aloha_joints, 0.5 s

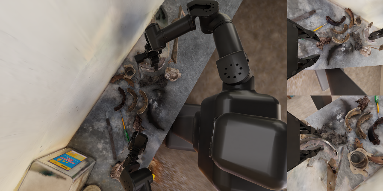R joints -50 -75 71 -99 -61 67 31, 299 -411 110, -14 24 -96, 47 -84 -28, 40. L joints -67 54 -90 -118 20 34 -51, 336 76 175, -15 -45 -88, -95 31 0, 51. Camera 330 -41 1087, 2 -16 -99, -99 -12 0
[-1.172, 0.939, -1.578, -2.065, 0.347, 0.591, -0.884, 0.54, -0.870, -1.316, 1.238, -1.722, -1.063, 1.172, 0.538, 0.42]

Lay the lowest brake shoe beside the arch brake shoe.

[-1.172, 0.939, -1.578, -2.065, 0.347, 0.591, -0.884, 0.55, -0.979, -1.368, 1.286, -1.972, -0.830, 1.242, 0.751, 0.00]
